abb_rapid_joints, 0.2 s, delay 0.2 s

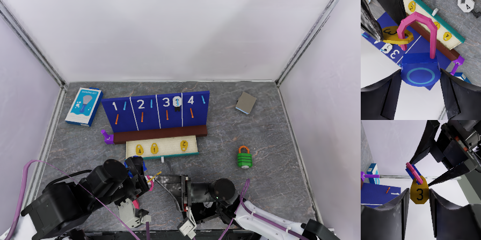R joints 48 77 23 61 -43 -96, 180 31 250, -3 99 11, -17 -11 98, 33. L joints -51 64 72 -62 -3 100, 218 108 262, 41 -43 -81, -37 73 -57, 62. Camera 56 -23 877, 47 -2 -88, -2 -100 1
T_ROB_R: MoveAbsJ [47.8,76.8,22.7,61.1,-43.1,-95.9], vmax, fine, tool0;
T_ROB_R: g_MoveTo 33.1;
T_ROB_L: MoveAbsJ [-50.8,64.4,72.4,-62.3,-2.7,100.2], vmax, fine, tool0;
T_ROB_L: g_MoveTo 62.2;

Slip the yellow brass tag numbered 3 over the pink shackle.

T_ROB_R: MoveAbsJ [47.8,76.7,22.7,61.0,-43.1,-95.9], vmax, fine, tool0;
T_ROB_R: g_MoveTo 47.8;
T_ROB_L: g_MoveTo 21.0;
